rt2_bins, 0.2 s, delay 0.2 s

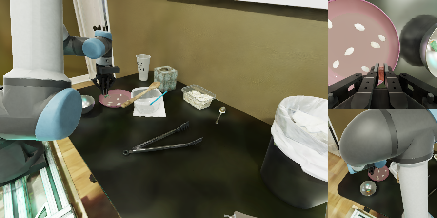R 393 311 59, -13 0 -99, -99 -2 13, 9. Camera 117 -469 501, 56 60 -57, 76 -65 7

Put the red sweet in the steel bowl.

0 90 117 131 129 119 142 255
